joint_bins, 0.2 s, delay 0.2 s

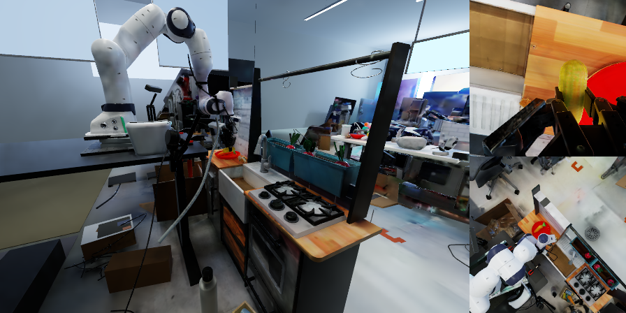R joints -2 48 2 -121 -8 172 -9, 547 9 192, 7 2 -100, -26 97 0, 30. Camera 147 -1038 488, 37 88 -29, 92 -39 0

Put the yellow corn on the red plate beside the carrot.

142 132 124 135 136 124 142 0
